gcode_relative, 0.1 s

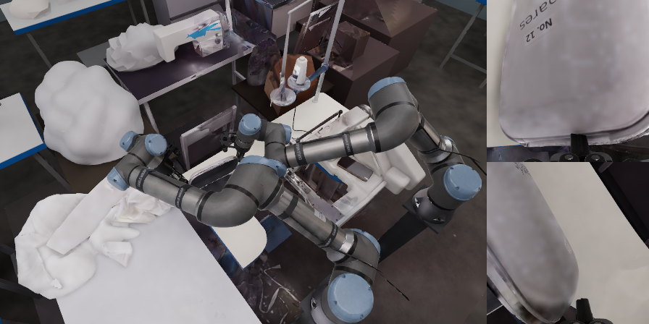R 692 173 176, 31 -4 -95, 77 -57 27, 0. L 717 437 167, -43 -38 -82, -90 6 44, 3. Camera 66 626 1201, 46 -35 -81, -62 -79 -1

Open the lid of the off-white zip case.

T1 G91 G1 X-0.6 Y-2.6 Z-0.1
T2 G91 G1 X0.4 Y2.6 Z0.1 A0.0 B0.0 C0.0 S2.2
